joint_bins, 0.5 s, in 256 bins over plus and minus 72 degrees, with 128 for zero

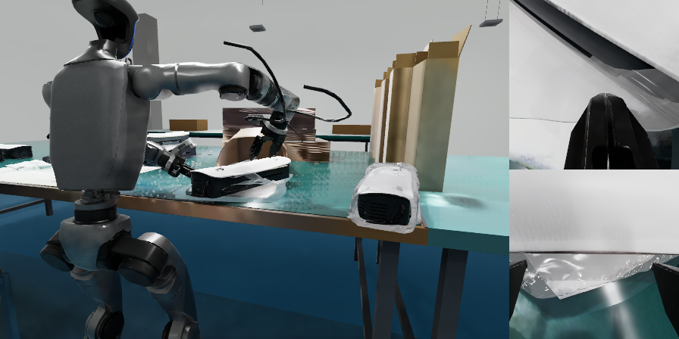R joints -19 -89 24 31 41 -13 79, 221 -330 115, 19 47 -86, 93 -38 -1, 82. L joints -29 11 -57 -19 -21 49 7, 183 -151 46, 33 -82 -47, -93 -37 1, 0. Camera -564 -562 222, 94 30 -18, 31 -95 1

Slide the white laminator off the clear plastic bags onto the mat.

91 129 136 66 102 210 116 255 128 126 127 132 129 126 128 0
